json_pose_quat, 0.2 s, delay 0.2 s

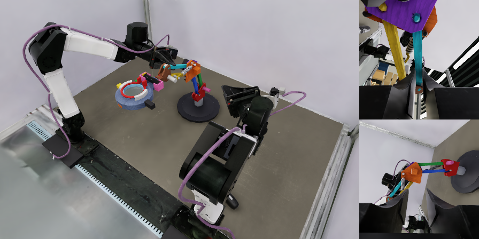R 362 -153 251, 71 70 2, 22 -20 -96, 34. L 313 44 300, 12 -99 -8, 42 -3 91, 11. Camera -230 -399 776, 54 42 -73, 60 -80 -1
{"right": {"position": [0.362, -0.153, 0.251], "rotation": [0.610, -0.679, 0.173, -0.369], "gripper": 0.034}, "left": {"position": [0.313, 0.044, 0.300], "rotation": [0.669, 0.709, 0.196, -0.103], "gripper": 0.011}}

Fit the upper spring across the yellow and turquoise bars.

{"right": {"position": [0.375, -0.224, 0.248], "rotation": [0.564, -0.680, 0.133, -0.449]}, "left": {"gripper": 0.000}}
